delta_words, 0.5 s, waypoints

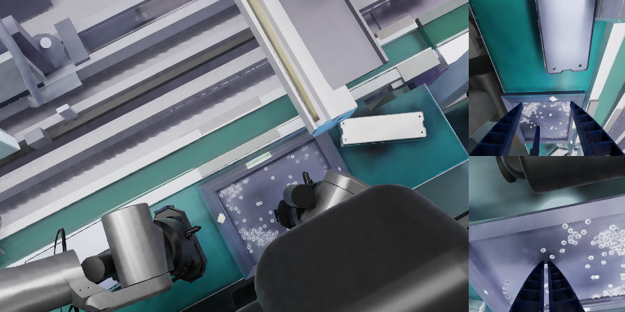R 130 1131 90, -3 100 8, -95 0 -30, 4. L -75 1051 22, 18 98 10, -47 0 88, 68. Camera 1145, 0 99 16, 100 0 0

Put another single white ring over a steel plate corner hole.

R right 52 up 39 away 40 tipaway 1 cw 5 close 3 L open 1
